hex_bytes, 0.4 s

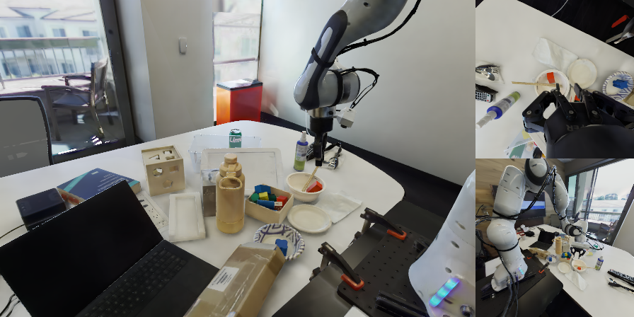R 303 445 830, 12 99 -6, -42 0 -91, 42. Camera 632, 1 47 88, 100 -3 0

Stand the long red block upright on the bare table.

7C575899683D83F70384F
